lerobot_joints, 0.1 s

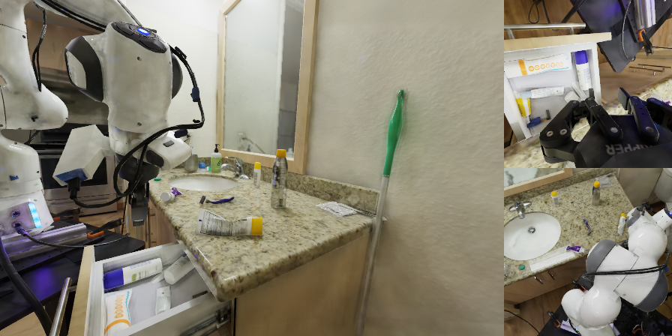R joints -104 12 13 -128 13 116 -62, 430 44 57, -39 25 -89, -69 56 46, 42. Camera 819 -257 229, -38 92 -15, 92 38 4
{"j1.pos": -104.4, "j2.pos": 12.3, "j3.pos": 13.2, "j4.pos": -128.2, "j5.pos": 12.6, "j6.pos": 116.1, "j7.pos": -61.8, "grip.pos": 50}

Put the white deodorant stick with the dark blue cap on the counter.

{"j1.pos": -105.2, "j2.pos": 19.3, "j3.pos": 13.3, "j4.pos": -128.4, "j5.pos": 13.6, "j6.pos": 119.4, "j7.pos": -68.6, "grip.pos": 51}
